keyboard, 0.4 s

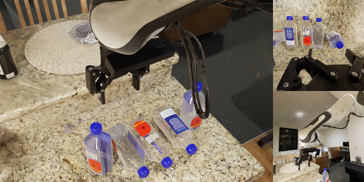R -40 470 504, 0 100 1, -86 0 -51, 87. Camera 741, 0 67 74, 100 0 0

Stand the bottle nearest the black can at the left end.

-
